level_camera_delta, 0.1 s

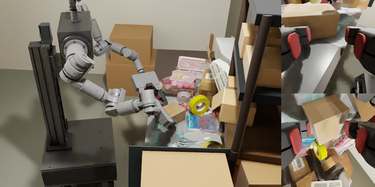R 165 1216 1557, 26 62 74, -57 -52 64, 106. L 111 1262 1664, 34 43 -84, -93 1 -37, 106. Base. Camera 1311, 0 56 83, 100 0 0

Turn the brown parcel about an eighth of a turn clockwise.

R488500502500502500500 L506499503 B500500500
